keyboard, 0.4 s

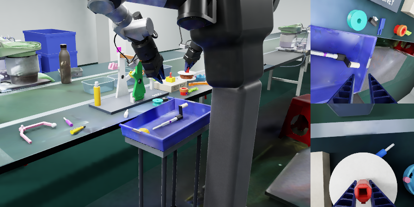R 195 390 1750, -36 87 35, 71 1 71, 22. L 33 324 1247, 34 82 46, 32 -56 77, 25. Camera 473, 0 33 94, 100 -1 0

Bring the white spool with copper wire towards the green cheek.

R> r18 x22
